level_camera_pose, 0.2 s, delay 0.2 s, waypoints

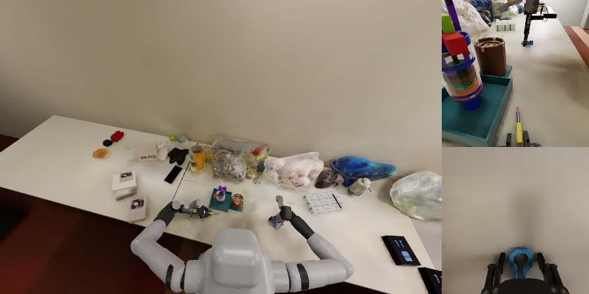R 417 1254 381, 2 99 11, 98 0 -17, 53. L -59 1253 434, 88 47 3, 3 1 -100, 19. Camera 1269, 2 76 65, 100 -2 0
R604814345502599511598500483053 L485813358588547503503501400019

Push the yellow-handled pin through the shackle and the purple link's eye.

R604810345502599511598500482028 L487814358588548502502501400000
